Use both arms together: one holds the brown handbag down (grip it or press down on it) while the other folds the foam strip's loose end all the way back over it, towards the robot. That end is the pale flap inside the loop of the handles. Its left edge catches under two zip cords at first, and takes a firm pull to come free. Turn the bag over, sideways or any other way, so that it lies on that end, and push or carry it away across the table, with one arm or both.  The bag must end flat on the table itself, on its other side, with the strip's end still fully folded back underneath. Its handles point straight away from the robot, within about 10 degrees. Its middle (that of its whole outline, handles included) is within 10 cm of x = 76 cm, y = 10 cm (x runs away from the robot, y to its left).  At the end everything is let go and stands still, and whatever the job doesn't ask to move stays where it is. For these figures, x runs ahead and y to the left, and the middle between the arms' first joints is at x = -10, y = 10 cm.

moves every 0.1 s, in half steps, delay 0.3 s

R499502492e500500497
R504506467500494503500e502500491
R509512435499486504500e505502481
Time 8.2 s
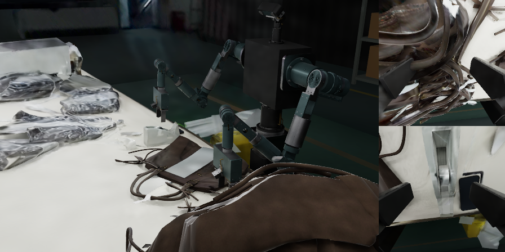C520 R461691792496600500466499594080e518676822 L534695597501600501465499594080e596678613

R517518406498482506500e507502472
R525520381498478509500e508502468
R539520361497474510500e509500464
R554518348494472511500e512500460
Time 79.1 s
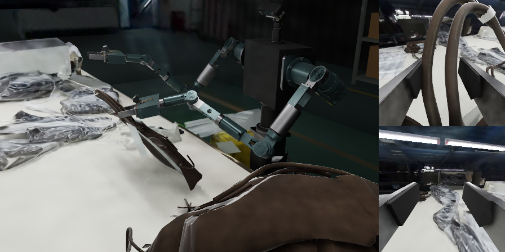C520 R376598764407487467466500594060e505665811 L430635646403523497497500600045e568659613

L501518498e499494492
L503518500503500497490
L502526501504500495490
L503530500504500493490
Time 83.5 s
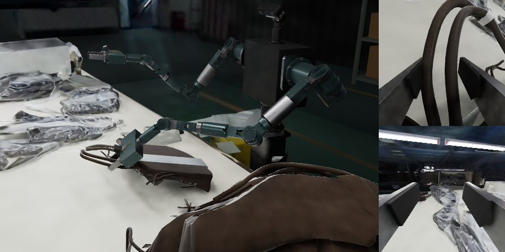C520 R376598764407487467466500594060e505665811 L418690642424565509489474596045e557645617

L490524500502498494490
L492520501504498495490
L503520503505498494490e493484499
L512520504505498494490e499494489
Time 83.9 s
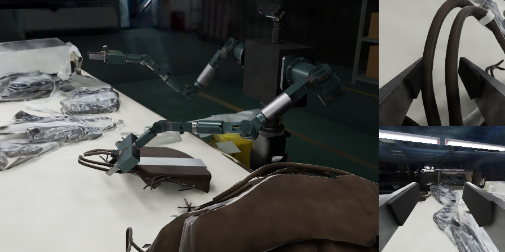C520 R376598764407487467466500594060e505665811 L416696642427568510488473596045e554640620

L515522504505498497490
L513526506505496497490
L513526506507496495490
L516526505507498495490
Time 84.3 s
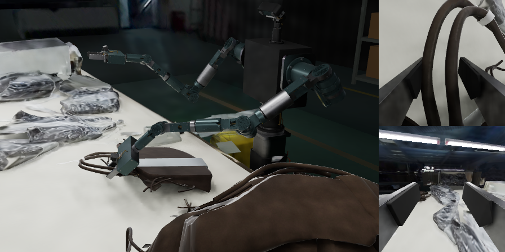C520 R376598764407487467466500594060e505665811 L416699643429570511488472595045e552638622

L515524507505496494490
L512520504505496494490e501498496
L512520504507498495490
L515524504507496495490
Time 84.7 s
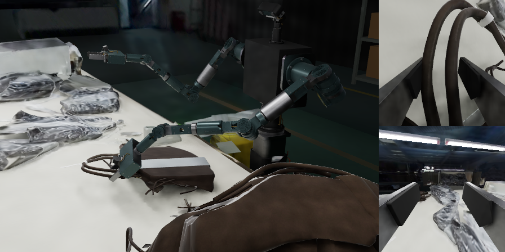C520 R376598764407487467466500594060e505665811 L419703644431571512486471595045e553640621

L515524504507496495490
L516524505508496494490
L516524505508496494490
L515524504508496494490
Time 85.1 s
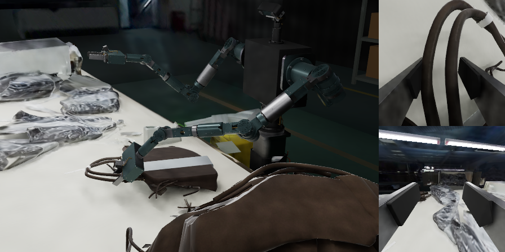C520 R376598764407487467466500594060e505665811 L422708645434574514485469594045e554641621

L509516502504496495490
L504508501
L506510502
L504510501
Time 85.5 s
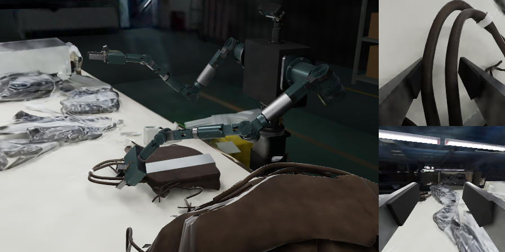C520 R376598764407487467466500594060e505665811 L425713646437576516483466593045e554642621

L503508500
L502504501503498500520
L502502501504498498520
L501502498501500498512
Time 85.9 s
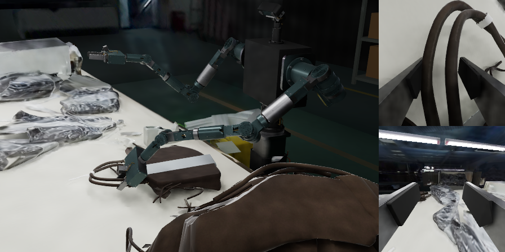C520 R376598764407487467466500594060e505665811 L425714646437576516483466593045e555643621

hold
hold
hold
L507490498
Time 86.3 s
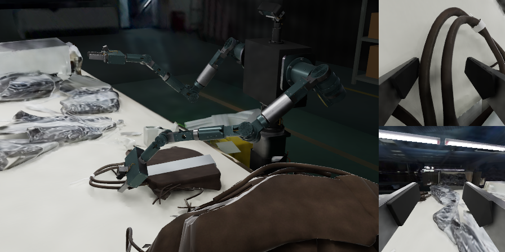C520 R376598764407487467466500594060e505665811 L425715647437576517481464591065e555643621

L513480497
L515478494
L515480494
L514478496
L514478496
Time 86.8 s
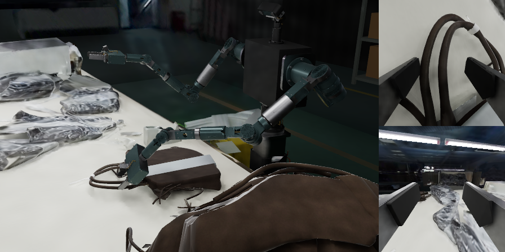C520 R376598764407487467466500594060e505665811 L427711647437575517481464591065e556644618

L514482496
L513480497500500500515
L511478499500500500515
L511476499
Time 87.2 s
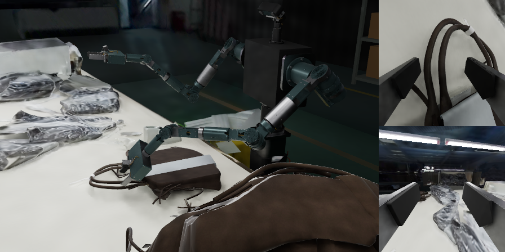C520 R376598764407487467466500594060e505665811 L430706646437576517481464591065e559647613

L511476499
L511476499
L511476499e509510495
L508480499e508510499
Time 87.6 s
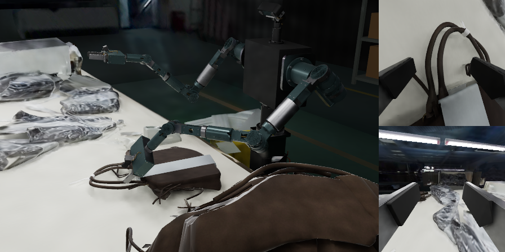C520 R376598764407487467466500594060e505665811 L432701646437575517481464591080e561648610

L509480502
L512476502
L513476500
L513476500
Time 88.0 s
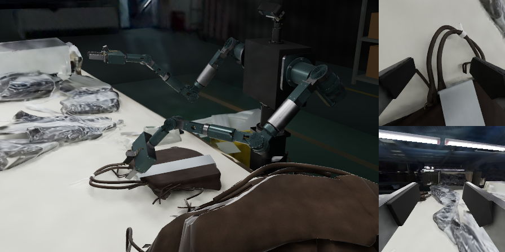C520 R376598764407487467466500594060e505665811 L435696646437576517481464591080e563649608

L513476500
L512476502
L510480500
L506490499
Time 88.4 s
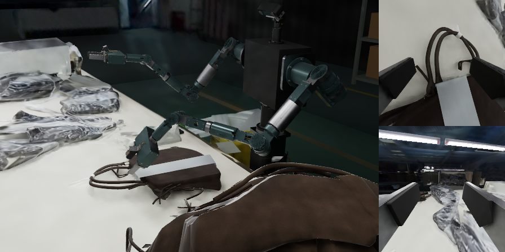C520 R376598764407487467466500594060e505665811 L438691646437576517481464591080e564649606

hold
hold
hold
R502506491500498497500e501500496
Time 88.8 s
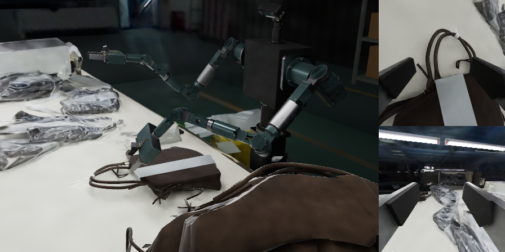C520 R376598764407487467466500594060e505665811 L439688646437575517481464591080e564649604

R509528466499494489500e504502493
R522558432498488480500e510506488
R537586401499482473500e517510483
R556612375499478463500e521512478
R578630360500474456500e523514475
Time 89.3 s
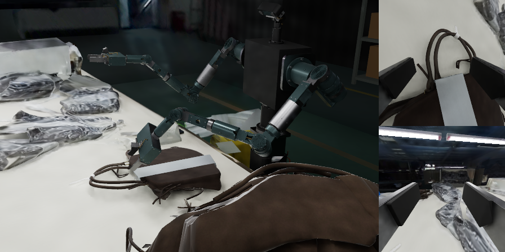C520 R378603759407493464463503593060e506665810 L439688646437575517481464591080e564649604

R604642353501474452500e528516472
R631652352505476447500e534516468
R659654359508478442500e535514467
R685654372511480439500e538514466
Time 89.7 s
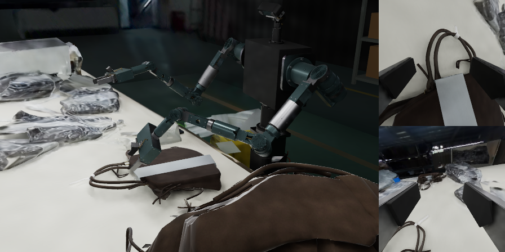C520 R392629732417520448451517585060e510668805 L439688646437575517481464591080e564649604

R702648391517482439500e539514465
R716636416521486442500e540512463
R721616441526490446500e542510467
R721602466532494451500e541508466
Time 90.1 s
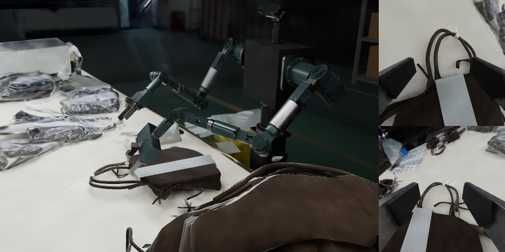C520 R428664703444557440450535579060e518671798 L439688646437575517481464591080e564649604

R712582490534498458500e541506469
R700564511535500464500e541506472
R682548527534500471500e539506475
R660532538533502478500e536504478
